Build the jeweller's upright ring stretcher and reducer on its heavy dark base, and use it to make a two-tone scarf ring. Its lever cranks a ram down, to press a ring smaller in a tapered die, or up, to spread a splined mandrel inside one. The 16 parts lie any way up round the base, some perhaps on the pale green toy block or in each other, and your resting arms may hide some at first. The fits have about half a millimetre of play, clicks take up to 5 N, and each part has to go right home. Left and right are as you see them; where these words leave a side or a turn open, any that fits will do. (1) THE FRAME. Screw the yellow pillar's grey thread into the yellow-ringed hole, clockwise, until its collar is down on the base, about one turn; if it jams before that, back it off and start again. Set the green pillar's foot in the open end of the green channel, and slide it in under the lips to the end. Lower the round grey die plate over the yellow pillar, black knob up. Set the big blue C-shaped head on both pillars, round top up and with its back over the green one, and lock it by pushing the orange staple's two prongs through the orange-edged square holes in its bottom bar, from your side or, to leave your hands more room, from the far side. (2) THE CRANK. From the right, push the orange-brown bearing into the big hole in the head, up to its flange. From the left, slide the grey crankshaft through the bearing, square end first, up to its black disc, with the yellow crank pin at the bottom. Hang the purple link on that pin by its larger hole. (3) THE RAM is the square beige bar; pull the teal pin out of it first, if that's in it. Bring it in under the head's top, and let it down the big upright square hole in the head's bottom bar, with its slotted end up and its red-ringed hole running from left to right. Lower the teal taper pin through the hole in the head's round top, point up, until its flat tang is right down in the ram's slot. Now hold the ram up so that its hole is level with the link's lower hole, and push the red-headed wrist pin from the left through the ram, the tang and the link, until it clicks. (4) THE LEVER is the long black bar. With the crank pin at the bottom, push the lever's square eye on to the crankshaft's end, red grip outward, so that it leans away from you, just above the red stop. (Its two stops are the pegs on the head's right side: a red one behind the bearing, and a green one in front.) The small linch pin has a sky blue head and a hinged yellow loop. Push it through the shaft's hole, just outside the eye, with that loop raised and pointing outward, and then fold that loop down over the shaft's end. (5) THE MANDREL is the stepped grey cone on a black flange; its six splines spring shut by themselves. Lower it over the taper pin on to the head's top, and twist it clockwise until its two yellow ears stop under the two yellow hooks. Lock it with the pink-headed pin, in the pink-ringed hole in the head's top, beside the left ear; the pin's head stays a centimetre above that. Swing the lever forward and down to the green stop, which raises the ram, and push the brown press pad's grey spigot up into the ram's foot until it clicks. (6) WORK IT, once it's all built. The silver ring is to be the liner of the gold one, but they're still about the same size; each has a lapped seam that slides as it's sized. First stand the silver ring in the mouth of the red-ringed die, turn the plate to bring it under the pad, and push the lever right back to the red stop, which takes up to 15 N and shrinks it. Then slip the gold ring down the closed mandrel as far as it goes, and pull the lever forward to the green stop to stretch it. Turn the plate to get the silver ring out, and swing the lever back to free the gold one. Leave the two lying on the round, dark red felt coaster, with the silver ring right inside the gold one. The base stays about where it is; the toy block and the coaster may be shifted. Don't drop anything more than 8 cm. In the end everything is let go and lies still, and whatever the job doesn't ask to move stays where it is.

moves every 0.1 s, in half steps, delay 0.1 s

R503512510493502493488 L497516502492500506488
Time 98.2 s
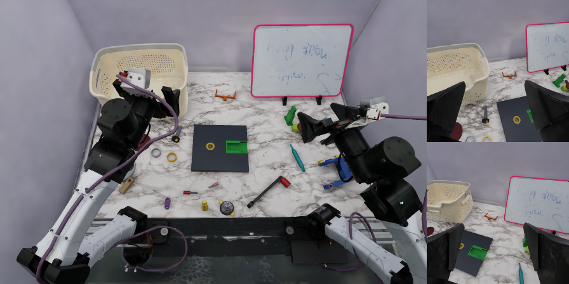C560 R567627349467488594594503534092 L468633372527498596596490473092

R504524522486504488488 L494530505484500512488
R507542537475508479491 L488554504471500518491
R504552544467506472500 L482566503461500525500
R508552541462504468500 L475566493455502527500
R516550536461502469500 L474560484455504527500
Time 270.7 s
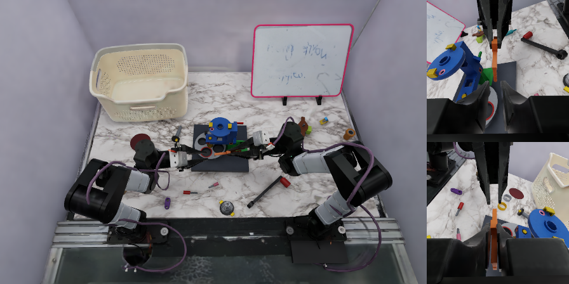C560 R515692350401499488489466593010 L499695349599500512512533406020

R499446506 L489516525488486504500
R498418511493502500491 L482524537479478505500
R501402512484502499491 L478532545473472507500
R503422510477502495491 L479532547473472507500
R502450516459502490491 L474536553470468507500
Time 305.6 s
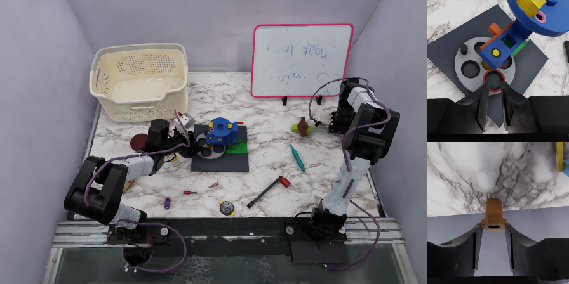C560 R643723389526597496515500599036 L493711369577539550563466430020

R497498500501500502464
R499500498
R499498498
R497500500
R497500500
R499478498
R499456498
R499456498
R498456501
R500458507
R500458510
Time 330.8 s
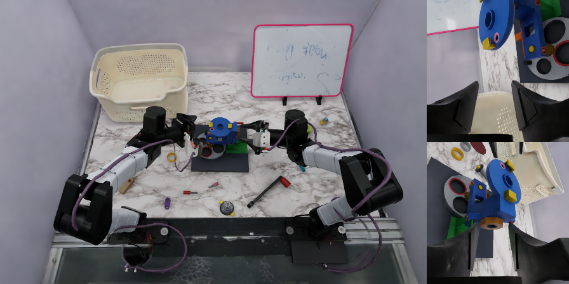C560 R528695372404519519500429570046 L488693378578541547494580441052

R516478506 L448544478462456478500
R512486506 L449542477464456477500
R511488509 L451544476463456475500
R511486512506504501500 L454542477464456474500
R511484512506504501500 L454540477464454474500
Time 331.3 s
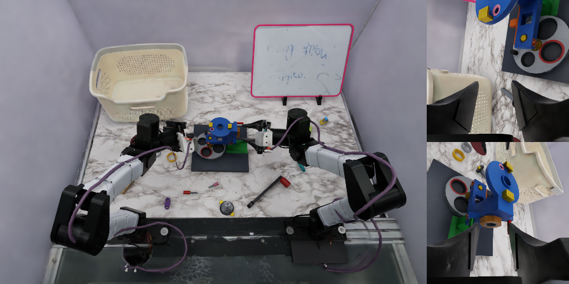C560 R529694372404520519499429571046 L480698375572541556520565427052

R510484510506504501500 L455540475466454473500
R505486506 L455540475467454472500
R502494503 L455540475469454471500
L457542474468454469500
L460540475469456468500
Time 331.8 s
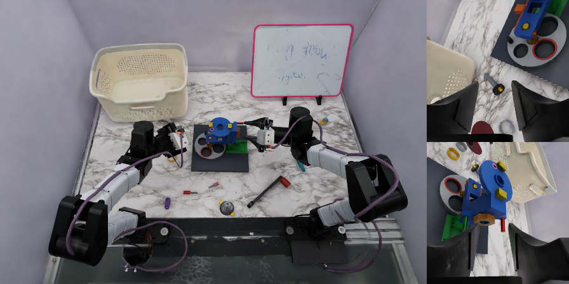C560 R530692373404519521501427569046 L474702372564541565547546425052

L460538475471456467500
L463536475472456468500
L464536474474456467500
L465534476474456467500
L464536477476454466500
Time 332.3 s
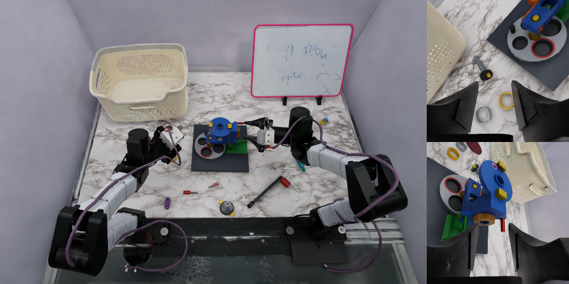C560 R530692373404519521501427569046 L468706368556540573571523433052

L464538477474454464500
L465538476476454463500
L466536477478454462500
L469534478480456462500
L474528481484460467500
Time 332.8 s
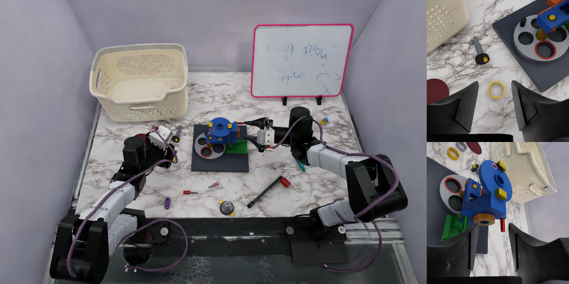C560 R530692373404519521501427569046 L463710365546540579587497451052

L477526485487466472500
L479522488491470477500
L479524488490472480500
L479526488490474480500
L480524490492474481500
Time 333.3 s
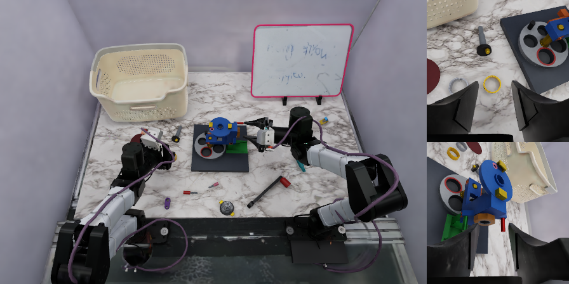C560 R530692373404519521501427569046 L461712364540539583592481465052

L480526490493474480500
L480526490493474480500
L487524495494478485500
L490522500496482488500
L494524505497486492500
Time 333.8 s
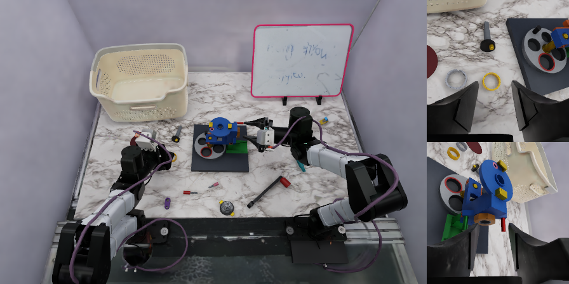C560 R530692373404519521501427569046 L460713364535537586592469476052

L495526506498488494500
L496528505497490495500
L496524505499490496500
L497518507501490494500
L497516507504490495500
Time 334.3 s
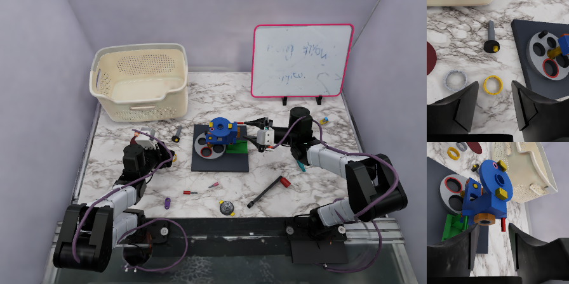C560 R530692373404519521501427569046 L459716366533539586592465481052

L499518508502490496500
L501514509503492498500
L503514510503494500500
L501510512504496502500
L500506514506496501500
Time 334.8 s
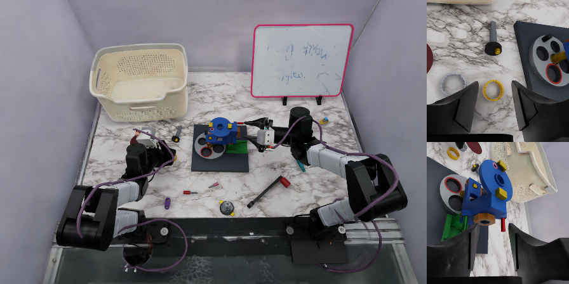C560 R530692373404519521501427569046 L460720369532540586591462484052

L503500518506496501500
L503494518508496501500
L502488516508496501500
L499484516511496502500
L499484513508496501500
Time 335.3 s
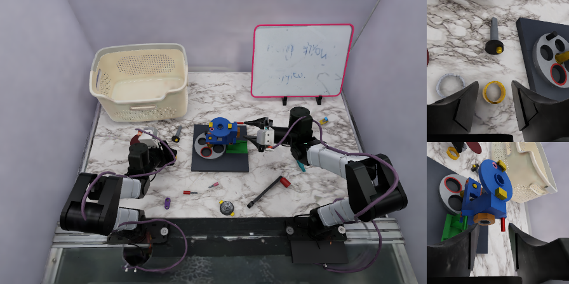C560 R530692373404519521501427569046 L461722370532541586591462484052

L498488511508496501500
L499490508507496503500
L497492507506496501500
L498494504
hold
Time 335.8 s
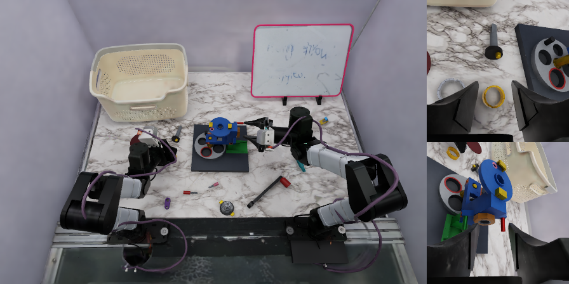C560 R530692373404519521501427569046 L461720371531538587592463484052

hold
hold
L503504505
L505508511
L508510514
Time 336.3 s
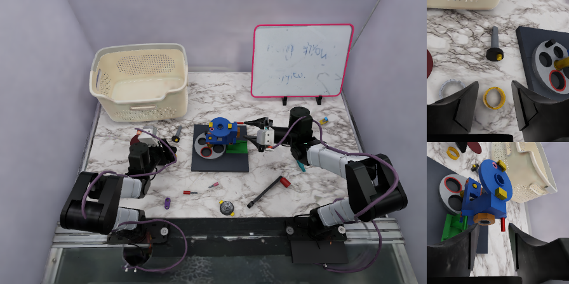C560 R530692373404519521501427569046 L461721372530538588592463485052

L507506520
L508500521
L506498523
L506500518
L504500512
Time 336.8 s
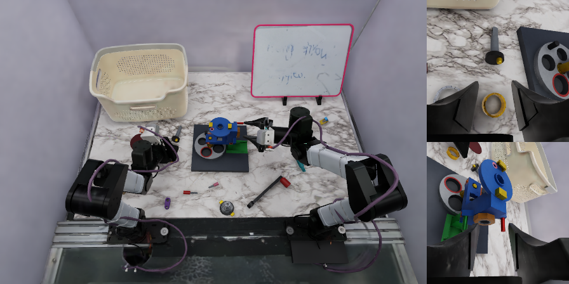C560 R530692373404519521501427569046 L462723375530539587592463485052

L503498508
L501496504
hold
hold
hold
hold
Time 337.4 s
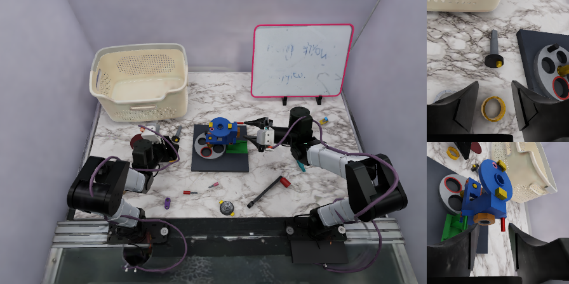C560 R530692373404519521501427569046 L462722376530538588592463484052

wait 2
L504508516500502507500
L508512529500502514500
L509512530500502514500
L507510527503502518500
L501510522503500518500
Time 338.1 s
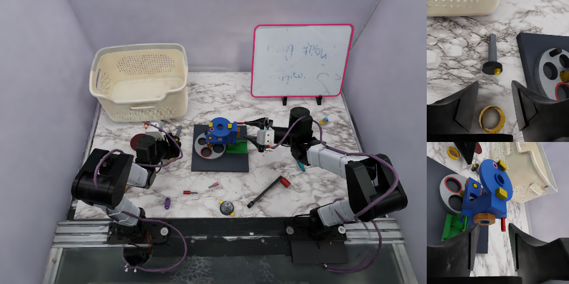C560 R530692373404519521501427569046 L464723380530539587593466484052

L498512521503500518500
L500510520503500518500
L497508517503500515500
L499506516504500512500
L499508516501500509500
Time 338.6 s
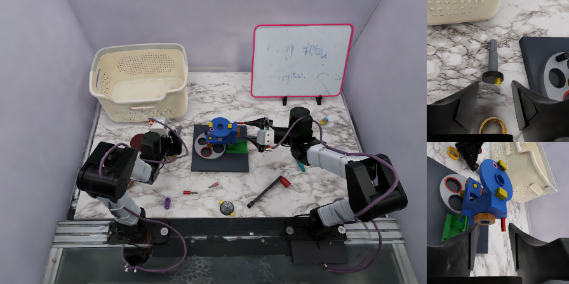C560 R530692373404519521501427569046 L465725384527540587595472483052

L499508516502502506500
L498504511502502506500
L497502507502502506500
L498500501502502506500
hold
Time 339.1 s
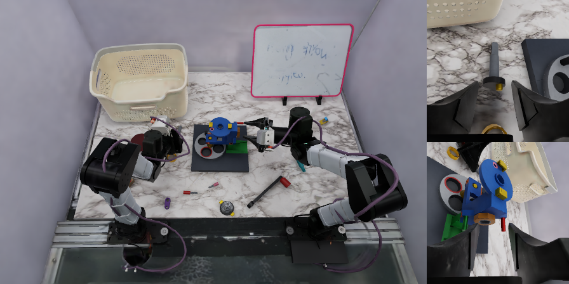C560 R530692373404519521501427569046 L465726385527541587595473484052

hold
L497500500502502506460
L497500500501502504460
L499500498501500502460
L499500498501500502468
L502502499500500500468
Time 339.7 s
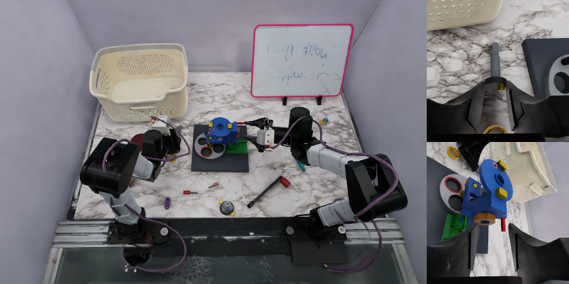C560 R530692373404519521501427569046 L465726386526541587595475483034

L499500498500500500468
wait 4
L499478498
L499456498
L502458499
L502464503
L503486505
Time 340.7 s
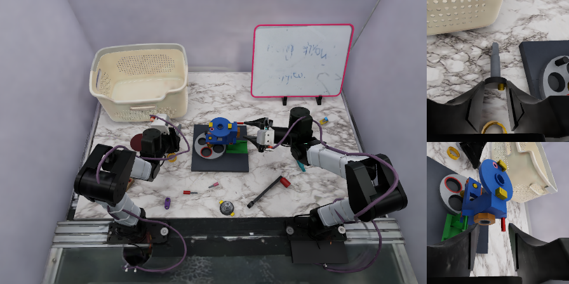C560 R530692373404519521501427569046 L465720385527539588595475482034

hold
hold
L501494504
L502492506
L502490506
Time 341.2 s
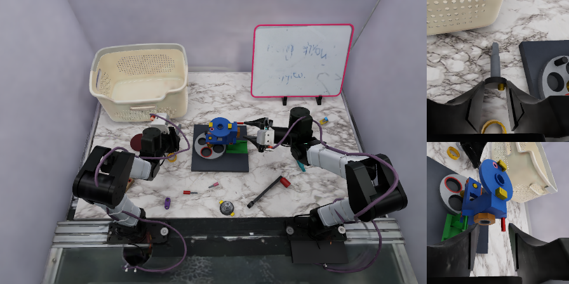C560 R530692373404519521501427569046 L465722385526542587595476483034

L502490503
L501494502
L501494502
L501494502
L501494502
L501496502
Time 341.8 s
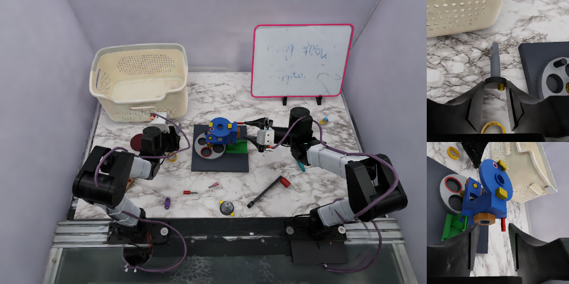C560 R530692373404519521501427569046 L465721385526541587595476483034

hold
hold
hold
R500492503499502496483 L505496504501504502490
R500484507497504490483 L511492505503508505490
R503488508496506484487 L516490508505512506490
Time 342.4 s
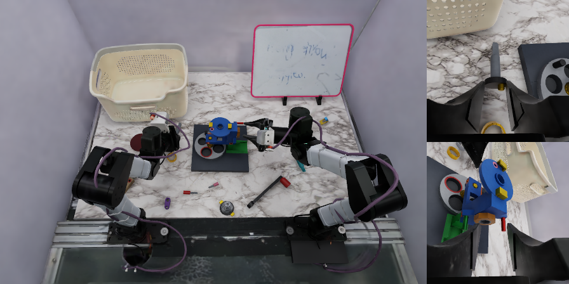C560 R530694373405521521500429570030 L465720386526540588595476482034

R504482512498506480500 L519492506504516509490
R505482511501504477500 L522490506504520512490
R505490506500504476500 L525492504503526515490
R503506500499502478500 L528492505504528516490
R502518496500500483500 L528490505504530516490
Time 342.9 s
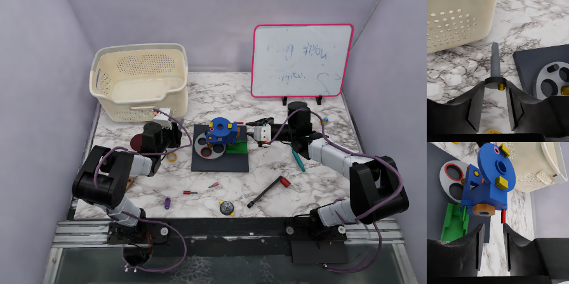C560 R532695375409533524494431572029 L468717389531538587595482474034

R502526496500500486500 L524494500503528515490
R502530499501498487500 L520498498500524514490
R488526497500498490500 L515502497499520513490
R475518496500498493500 L510502497499518513490
R464506494 L510500497501518512490
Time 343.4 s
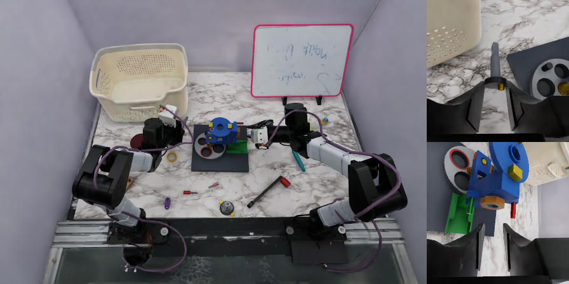C560 R532700375412540525489432573029 L471715390538539584592489463034

R460498496 L512498496500518510490
R462494502 L515498497500520510490
R464490504 L516496498501520509490
R473486507 L513498498501520509490
R480482510 L512500496500520510490
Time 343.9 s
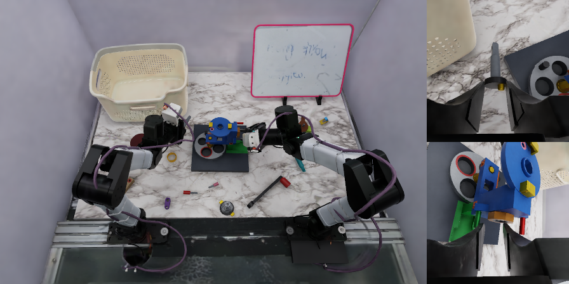C560 R527702374413543524487433573029 L473714391543540581589494456034

R484480509 L511502495498518511490
R483478507 L509502496498518511490
R484478504502498506500 L506504495500518510490
R484476504502498506500 L506504495500518510490
R484478504503498505500 L506504495500518510490
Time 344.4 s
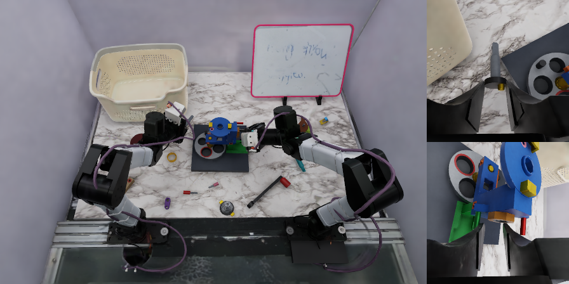C560 R527702374413543525488433574029 L474713391547541578586499449034

R486478505503498505500 L506502498497518510490
R488478504505496504500 L505502497497518510490
R487480502505496504500 L504504495497518510490
R487482502505494504500 L503508493497518510490
R489486498505494504500 L501508492497518510490
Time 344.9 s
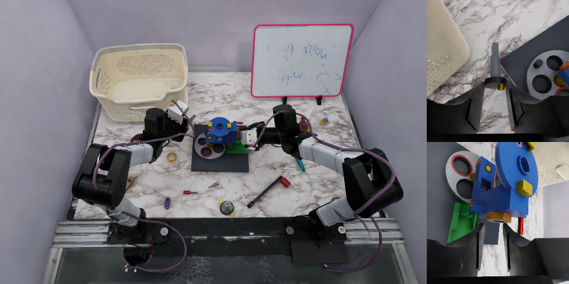C560 R527702375413543526489434574029 L476712392551543574582504442034

R489486498505494504500 L501506494497518510490
R489486498505494504500 L502506496499518508490
R489486498505494504500 L504506495499518508490
R489486498505494504500 L504508492496518508490
R490488500505494504500 L504508492496518508490
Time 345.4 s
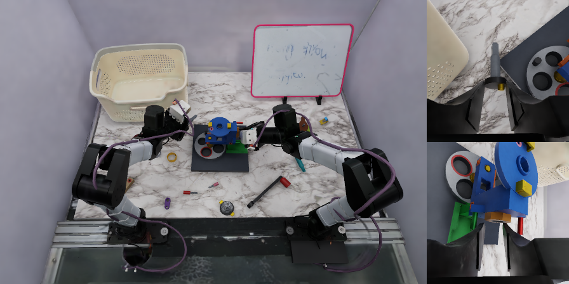C560 R527702375413543526489434575029 L476711392554545571577508436034

R490488500505494504500 L501508492496518508490
R490486500506494505500 L501510492496518508490
R490488500506494505500 L500510490496518508490
R489488498506494505500 L503510490495520506490
R489488498506494505500 L503510490495520506490
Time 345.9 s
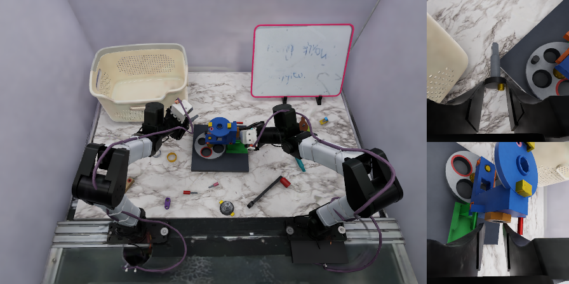C560 R527702375413543525489434575029 L477710392557547567571512431034

R489488498506494505500 L503510490495520506490
R490488500506494505500 L503512488493520507490
R492488499505494504500 L502514486493520507490
R489488498505494504500 L502516486493520507490
R489488498506494505500 L502516486494520505490
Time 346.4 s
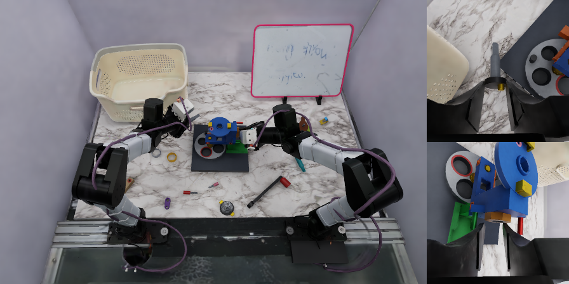C560 R527702375413543525489434575029 L478708393561549563565515425034

R490488497506494505500 L504516485494520505490
R489488498506494505500 L506514484492524506490
R490488500505494504500 L508512484493528507490
R490488500506494505500 L506512484493528507490
R490488497506494505500 L504516482492526506490
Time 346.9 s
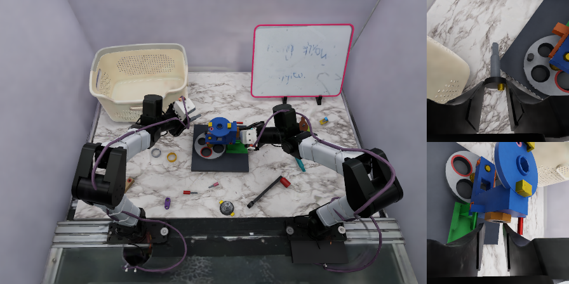C560 R527702375413543525489434575029 L479705393565550558556520420034

R489488498506494505500 L502526479490520503490
R492488499505494504500 L502530479488514501490
R492488499505494504500 L503530480487510499490
R489488498506494505500 L503528483487508499490
R489488498506494505500 L501526484489508498490
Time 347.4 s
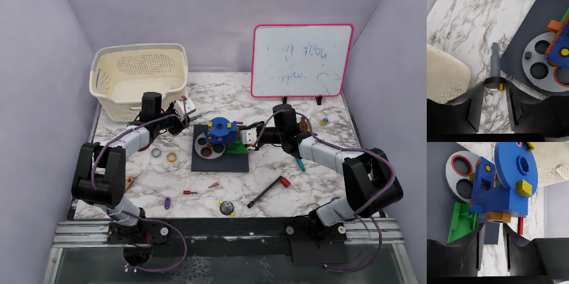C560 R527702375413543525489434575029 L479705392567551554552521417034

R489488498506494505500 L502526486489508498490
R492488499506494505500 L502522489492506499490
R490488500506494505500 L501514492494504499490
R489488498506494505500 L501504494
R489488498506494505500
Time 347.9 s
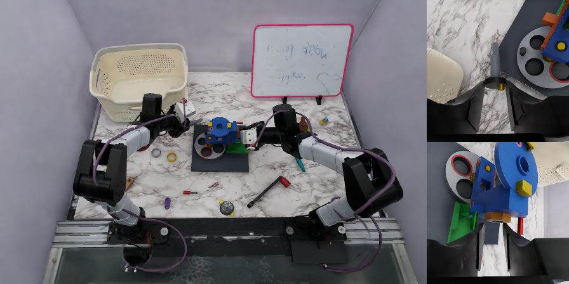C560 R527702375413543525489434575029 L479709390569553549549517414034

R492488499506494505500
R492488499506494505500
R490488497505494504500
R489488498506494505500 L500496500500504500490
R489488498506494505500 L502494499500508503490
R490488497506494505500 L503492498500512503490
R489488498506494505500 L506490498502514503490
